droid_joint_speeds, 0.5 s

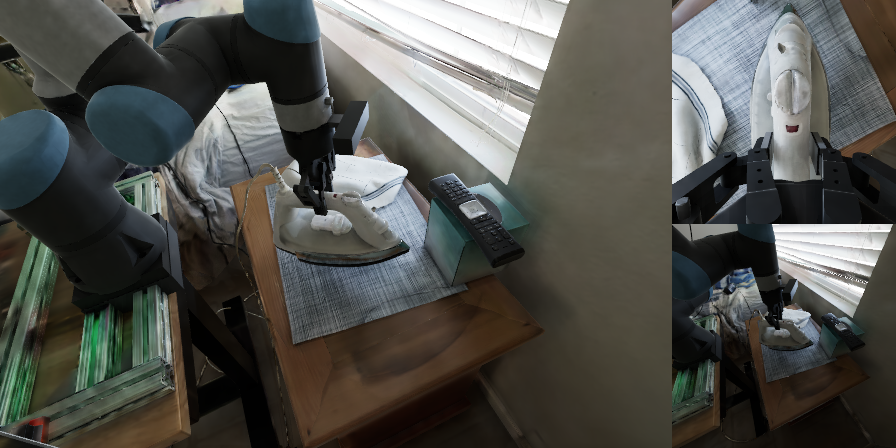R joints -213 -88 146 -148 -90 7, 345 -61 171, 1 0 -100, -64 -77 -1, 32. Camera 248 -468 559, 18 65 -74, 91 -39 -13

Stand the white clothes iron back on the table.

[-0.17, 0.01, 0.00, 0.00, 0.00, -0.20, 1.00]
